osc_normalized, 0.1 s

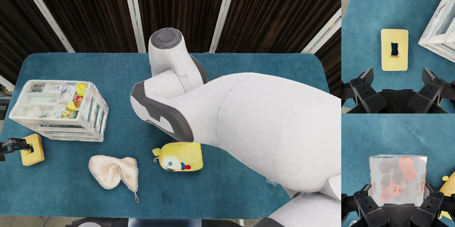R 498 -2 136, 0 0 -100, -80 -59 0, 79. L 283 508 118, 11 -6 -99, 44 -89 10, 85. Camera 180 -31 841, 35 2 -94, 5 -100 -1

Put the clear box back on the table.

[-0.009, -0.165, 0.062, -0.001, 0.008, 0.050, 0.09, 0.000, 0.000, 0.000, 0.000, 0.000, 0.000, -1.00]
